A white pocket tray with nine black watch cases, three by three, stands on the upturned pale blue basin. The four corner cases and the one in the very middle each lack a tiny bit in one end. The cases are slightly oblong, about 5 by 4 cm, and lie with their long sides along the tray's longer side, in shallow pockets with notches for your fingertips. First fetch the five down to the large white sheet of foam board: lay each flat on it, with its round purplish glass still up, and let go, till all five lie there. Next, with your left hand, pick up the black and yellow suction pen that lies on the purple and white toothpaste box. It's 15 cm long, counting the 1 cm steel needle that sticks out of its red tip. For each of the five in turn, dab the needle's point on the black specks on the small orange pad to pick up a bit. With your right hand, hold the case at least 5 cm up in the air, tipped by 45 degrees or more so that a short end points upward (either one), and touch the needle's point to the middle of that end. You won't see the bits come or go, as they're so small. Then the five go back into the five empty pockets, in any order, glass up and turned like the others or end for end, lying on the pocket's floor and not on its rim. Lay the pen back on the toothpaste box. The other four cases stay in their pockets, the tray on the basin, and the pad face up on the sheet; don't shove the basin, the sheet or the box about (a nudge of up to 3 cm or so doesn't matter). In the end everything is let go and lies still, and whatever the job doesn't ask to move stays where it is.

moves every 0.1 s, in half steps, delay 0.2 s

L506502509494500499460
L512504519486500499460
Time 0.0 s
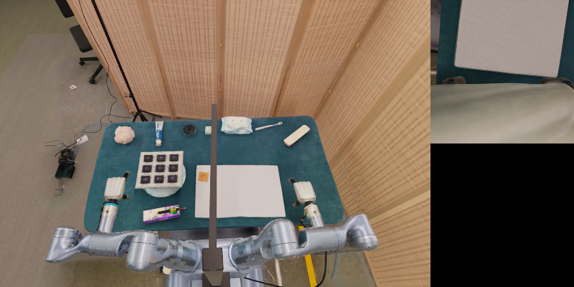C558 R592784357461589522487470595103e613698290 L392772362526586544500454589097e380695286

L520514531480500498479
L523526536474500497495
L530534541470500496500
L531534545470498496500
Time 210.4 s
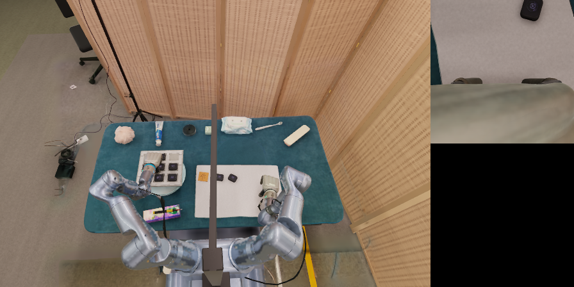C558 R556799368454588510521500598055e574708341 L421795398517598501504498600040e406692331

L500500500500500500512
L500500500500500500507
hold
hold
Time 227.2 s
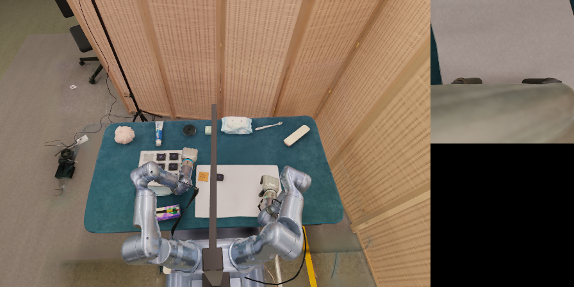C558 R556799368454588510521500598056e574708341 L470797403515599500512499599046e439698343

L559522480500506502505
L559522480502506502500
L561522480
L561522480500504500500
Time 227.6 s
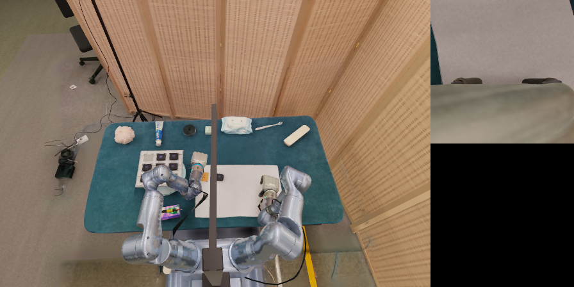C558 R556799368454588510521500598056e574708341 L482801399514599499516499599048e447704343

L559522482500506500500
L535514489
L529514490
L530512492502502502500
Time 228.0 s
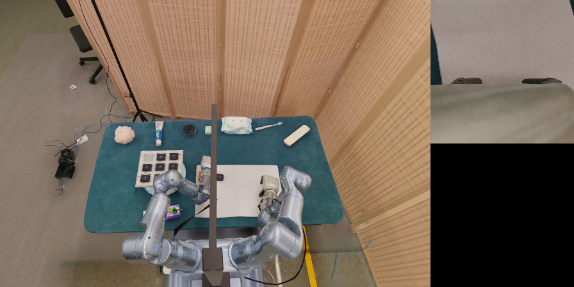C558 R556799368454588510521500598056e574708341 L493806395514599498520499598048e455709341

L533514489
L524512493
L515512495
L513514495
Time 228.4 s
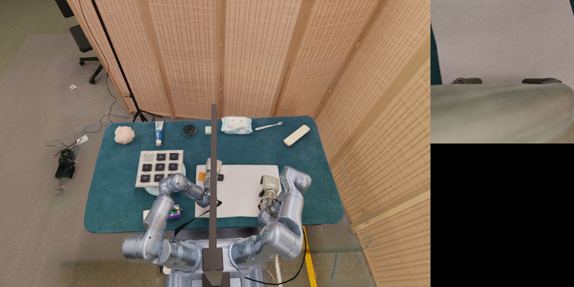C558 R556799368454588510521500598056e574708341 L499808394513599499521498598048e460712339

L511514496
L509512498500502500500
L509510498
L509512498
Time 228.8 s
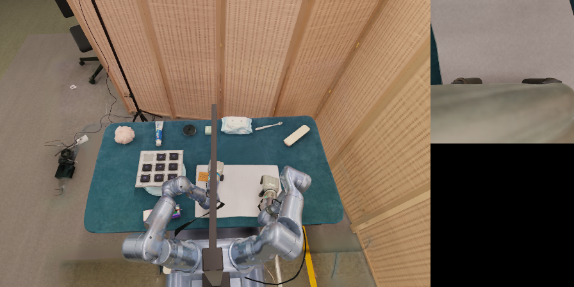C558 R556799368454588510521500598056e574708341 L501811393513599499521499598048e462715337

L507510497
L504506499
hold
hold
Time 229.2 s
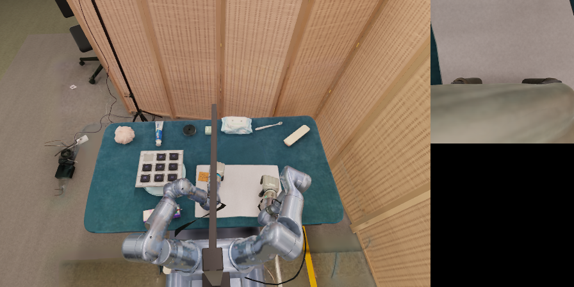C558 R556799368454588510521500598056e574708341 L502812392513599499522498598048e463716336

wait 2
L500506500
L500512500
L498514500
L496516499
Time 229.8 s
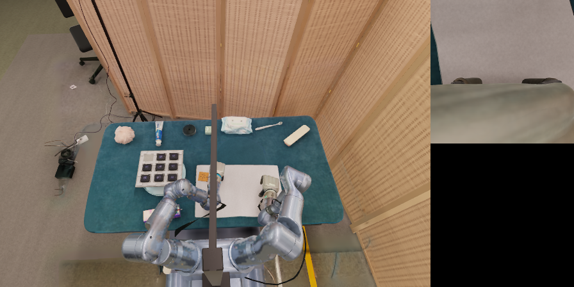C558 R556799368454588510521500598056e574708341 L503813393513599499522498598048e464717336

L498516502
L498512500
L498508500500500500492
L498508502500500500492
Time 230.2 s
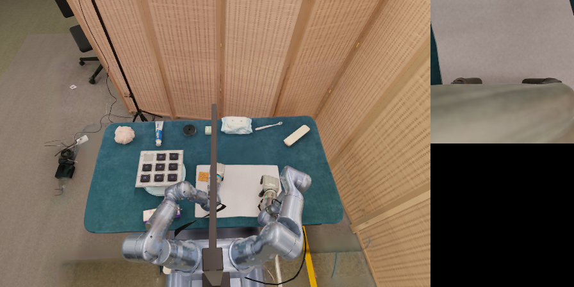C558 R556799368454588510521500598056e574708341 L502816393513599499522498598048e464720334

L498508500
L498506500
hold
L500500500
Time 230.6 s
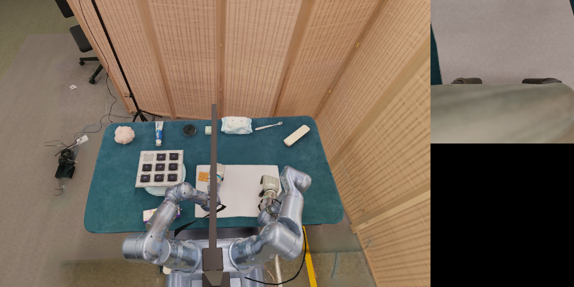C558 R556799368454588510521500598056e574708341 L502817393512599499522498598047e464720334

hold
L500498500
L498498498
hold
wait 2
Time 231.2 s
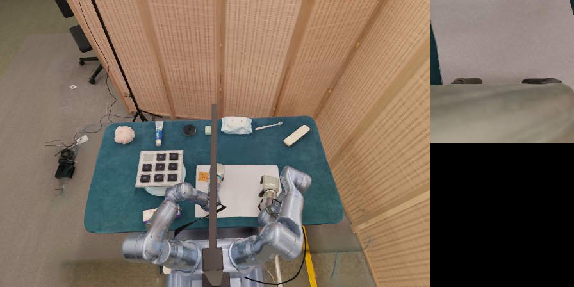C558 R556799368454588510521500598056e574708341 L502817392512599499522499598047e464720334

hold
L500500502500500500495
L500500502500500500495
L500500502500500500482
L500500502500500500484
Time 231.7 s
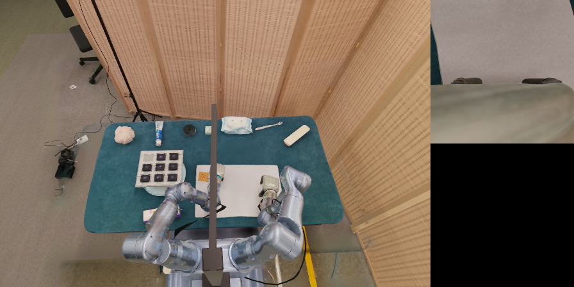C558 R556799368454588510521500598056e574708341 L502817392512599499522499598041e464720334

L500500502500500500488
L500500500500500500488
L500500500500500500488
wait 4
L500500500500500500516
L500500500500500500516
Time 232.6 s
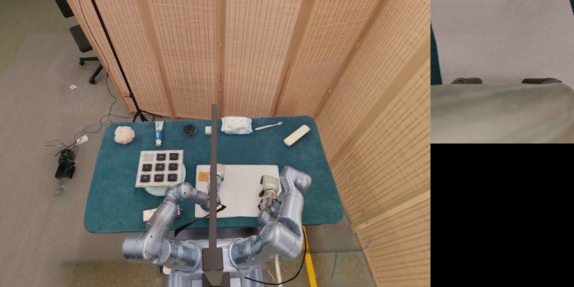C558 R556799368454588510521500598056e574708341 L502817392513599499522499598040e464720334

L500500500500500500511
hold
hold
hold
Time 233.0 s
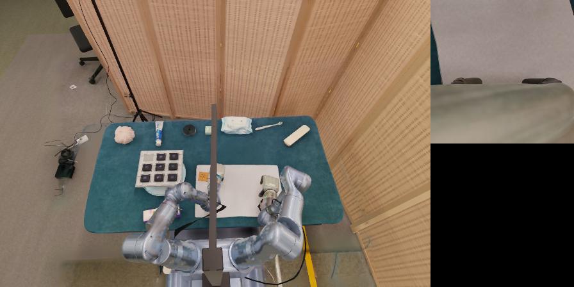C558 R556799368454588510521500598056e574708341 L502817392513599499522499598044e464720334

L498500500
L496500501
L498502500
hold
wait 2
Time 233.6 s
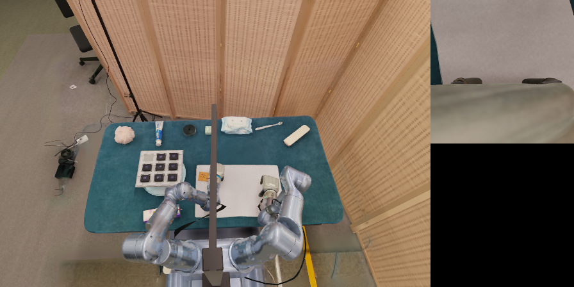C558 R556799368454588510521500598056e574708341 L502817392513599499522499598044e464720334

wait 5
L500502500
hold
hold
hold
hold
L500500500500500500491
L500500500500500500491
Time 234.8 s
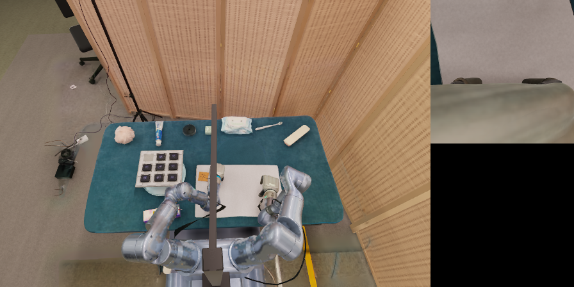C558 R556799368454588510521500598056e574708341 L502817393513599499522498598044e464721334

hold
hold
hold
hold
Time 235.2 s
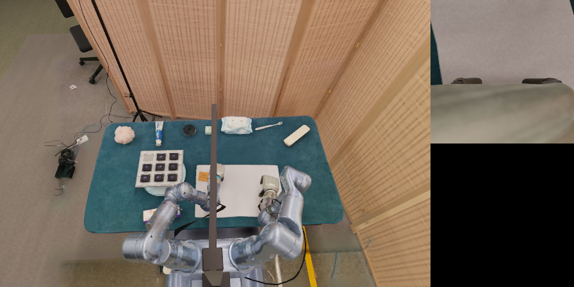C558 R556799368454588510521500598056e574708341 L502817392513599499522498598042e464721334

L500500500500500500484
L500500500500500500484
L500500500500500500488
L500500500500500500488
L500500500500500500488
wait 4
L500494500
L500486500
L498476502
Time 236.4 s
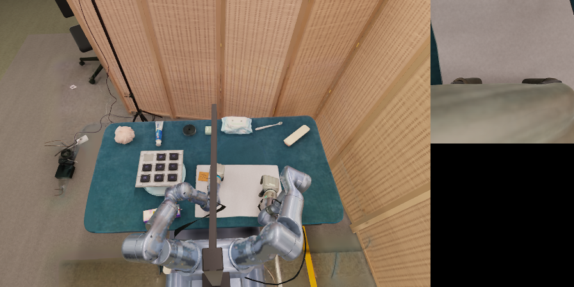C558 R556799368454588510521500598057e574708341 L502817392513599498522499598040e464720334

L500470502
L493464505
L487460505
L473456511502498500490
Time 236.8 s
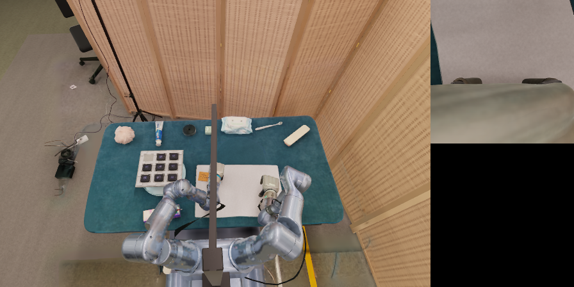C558 R556799368454588510521500598057e574708341 L501812392513599498522499598040e462715337

L463456511
L450458514500496500490
L441460516502496500490
L439462516502494500490
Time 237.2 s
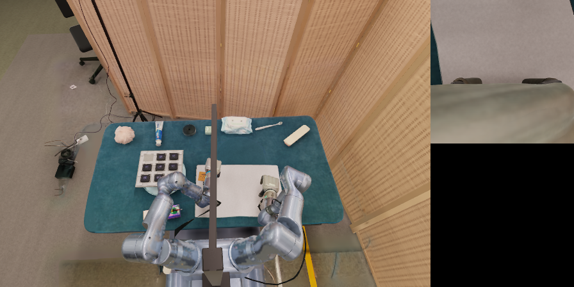C558 R556799368454588510521500598057e574708341 L494804394513599498521499598040e456708341

L438464513
L437464515500496500490
L437466515
L437468515500496500490
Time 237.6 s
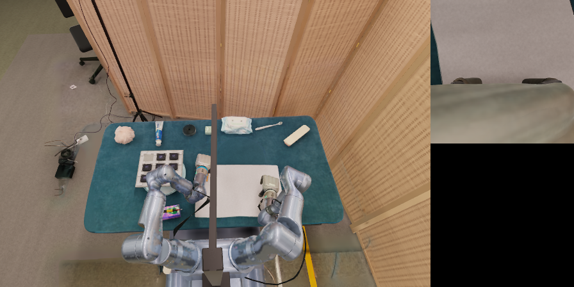C558 R556799368454588510521500598057e574708341 L482797397513599499517498598040e446700343

L435470515
L435474515500496500490
L435476515
L434480514500496500490
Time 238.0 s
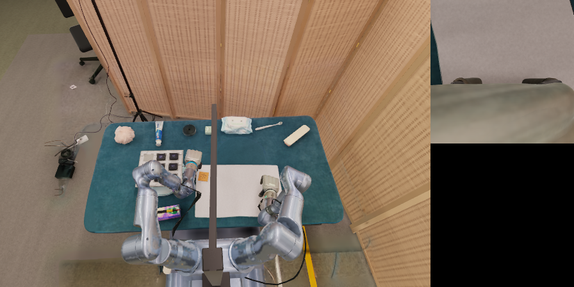C558 R556799368454588510521500598057e574708341 L469791400513599500515498599040e436693343

L432482514
L434484513500496502490
L432482514
L434484514500496500490
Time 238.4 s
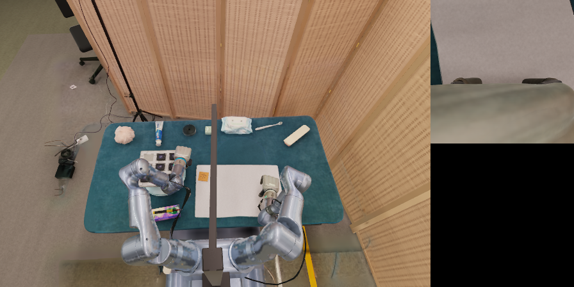C558 R556799368454588510521500598057e574708341 L455787403512599500512499599040e427688341

L430486514
L432488514502496500490
L429490516
L430494514500496500490
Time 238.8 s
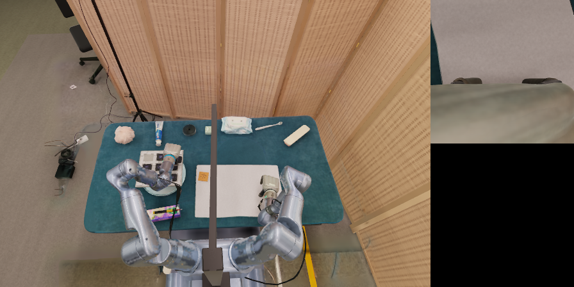C558 R556799368454588510521500598057e574708341 L441785406513599500510498600040e419685338

L427496515
L429500516500496502490
L430502514502496502490
L432502514502496500490
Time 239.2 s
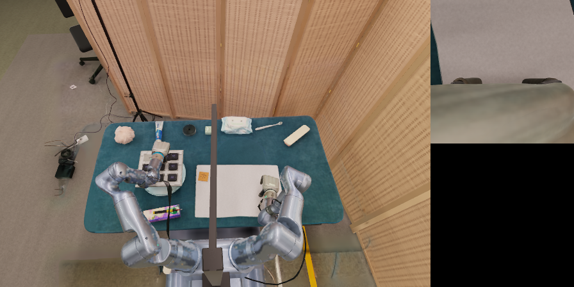C558 R556799368454588510521500598057e574708341 L427784408513599500507499600040e412684334

L430502514
L434502514500496500490
L443504510
L457502509
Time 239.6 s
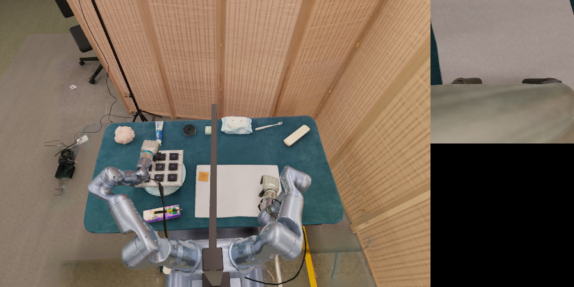C558 R556799368454588510521500598057e574708341 L413786411513599501504498600040e406687331

L468506507500498502490
L476510507
L483510504
L483508503
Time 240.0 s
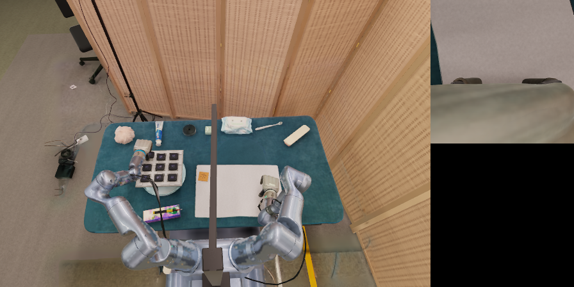C558 R556799368454588510521500598057e574708341 L406787412512599501502498600040e403689329

L489504504
L493506503
L497510503
L498514502
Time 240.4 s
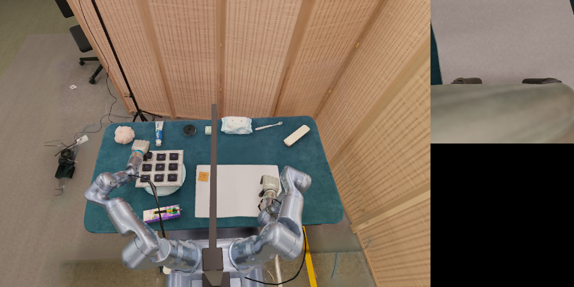C558 R556799368454588510521500598057e574708341 L403788413512599501502499600040e402692328

L498512502
L500506502
hold
hold
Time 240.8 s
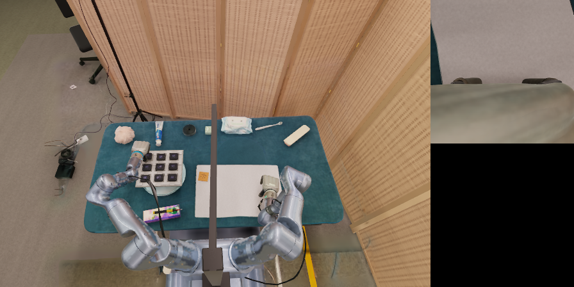C558 R556799368454588510521500598057e574708341 L402791413512599501502499600040e402694328

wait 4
L502504502500498498490
L502510502
L500510502
L498512500
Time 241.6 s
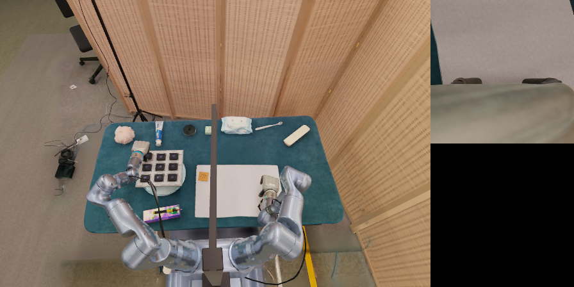C558 R556799368454588510521500598057e574708341 L402792413513599501502498600040e402695328

L498514500
L500512498
L500506498
L500504500
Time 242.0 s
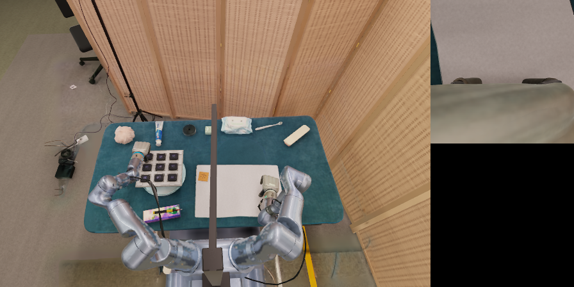C558 R556799368454588510521500598057e574708341 L402794413513599501502498600040e402697328

hold
hold
hold
hold
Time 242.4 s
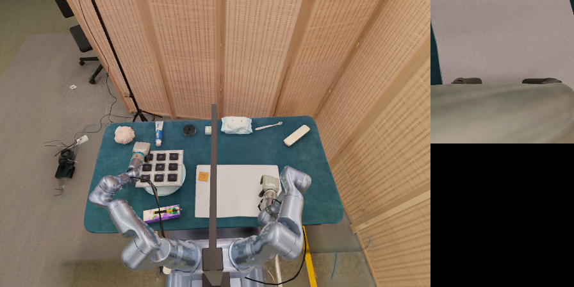C558 R556799368454588510521500598057e574708341 L402794414513599501502498600040e402698328

L498502500500498500519
L500500500500500500519
L500500500500500502511
hold
hold
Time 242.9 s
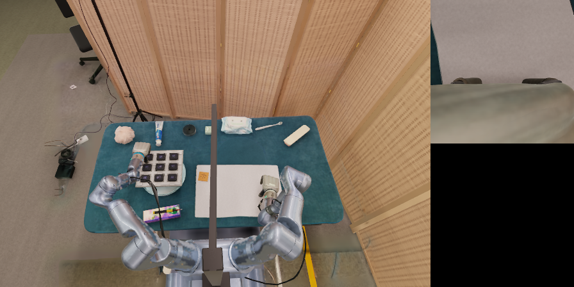C558 R556799368454588510521500598057e574708341 L402795413513599501501498600046e402698328

hold
hold
L500492500
L500482500
L498468500
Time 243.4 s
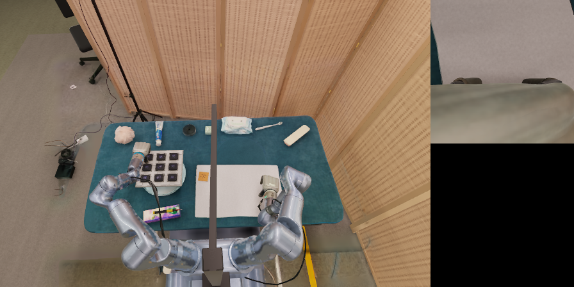C558 R556799368454588510521500598057e574708341 L402794413513599501501499600047e402696328

L498460498
L493448486
L487442475
L476452460
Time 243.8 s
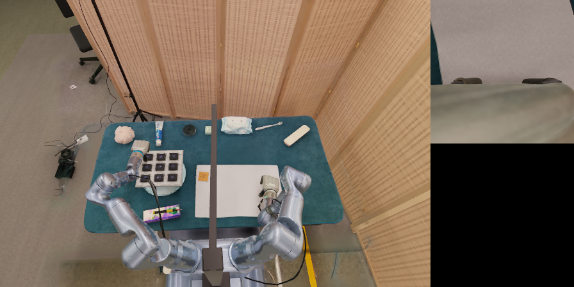C558 R556799368454588510521500598057e574708341 L402787412513599501501499600047e401689327

L470464449
L470474440500500500532
L472474441502500500532
L471478445502498500516
